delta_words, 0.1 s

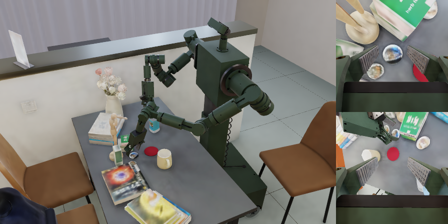R -118 1093 1550, 2 91 -41, -46 38 80, 70. L -216 1270 1428, -25 93 26, 71 0 70, 69. Camera 1302, 0 56 83, 100 0 0

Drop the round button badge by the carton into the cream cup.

R right 0 tipaway 0 open 2 L down 2 tipaway 0 open 1
